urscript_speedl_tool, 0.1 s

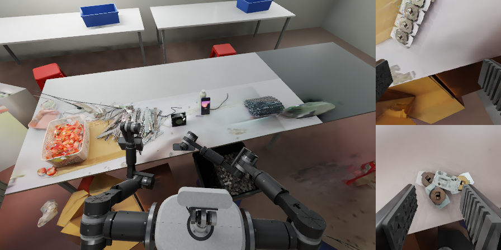R -8 1124 693, -1 87 50, 100 1 0, 39. L -347 1077 623, 1 100 -2, 100 -1 -6, 80. Camera 1163, 1 78 63, 100 -2 0

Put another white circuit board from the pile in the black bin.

speedl(in_tool([0.005, 0.008, 0.045, 0.00, 0.00, 0.00]), a=5) # right
rq_move(137) # right
speedl(in_tool([0.000, 0.000, 0.000, 0.00, 0.00, 0.00]), a=5) # left
rq_move(0) # left
